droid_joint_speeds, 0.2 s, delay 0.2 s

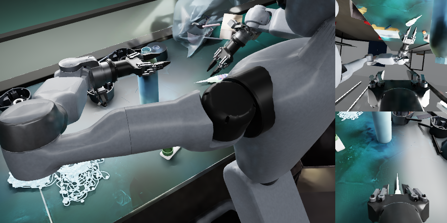R joints -12 28 -28 90 30 -26 -62, 492 -204 68, 17 60 -78, 96 -28 0, 39. L joints 139 17 -89 -99 92 13 -67, 397 105 311, -3 -99 -10, 99 -2 -12, 66. Camera -267 507 849, 59 -38 -71, -54 -84 0

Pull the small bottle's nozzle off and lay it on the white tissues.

[0.02, -0.02, -0.01, 0.00, -0.01, -0.05, 0.03, 0.57, 0.01, 0.02, 0.00, 0.01, -0.04, 0.00, -0.02, 0.32]
